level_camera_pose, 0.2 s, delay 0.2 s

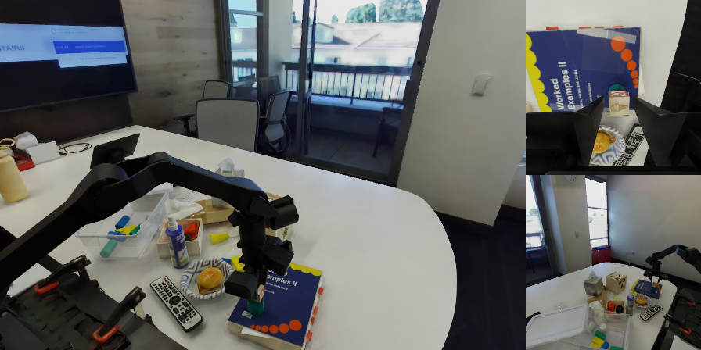R -18 524 473, 7 99 -9, -41 -5 -91, 43. Camera 640, -1 43 90, 100 1 0
R496631368507599491459495409043

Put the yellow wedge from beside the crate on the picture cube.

R496626368507599491459494409036
